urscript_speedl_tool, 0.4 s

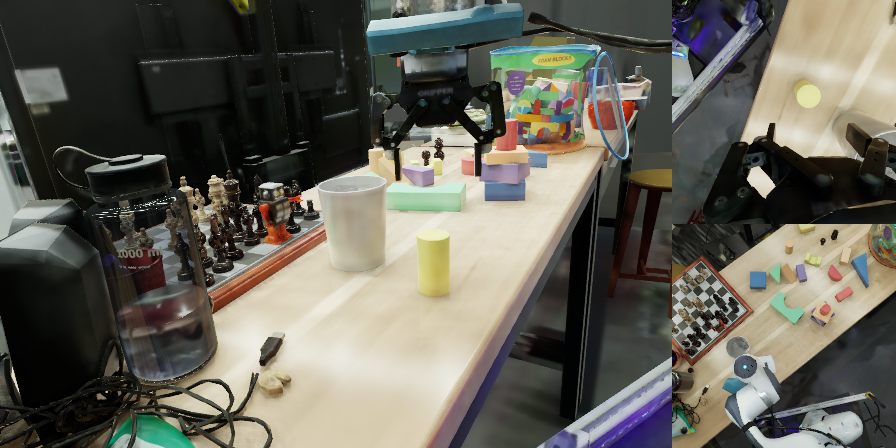R 110 126 509, 0 100 -2, -97 0 24, 88. Camera 263, -3 32 95, 99 11 0

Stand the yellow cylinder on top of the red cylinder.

speedl(in_tool([0.029, 0.007, 0.038, 0.01, -0.04, 0.00]), a=5)
rq_move(0)
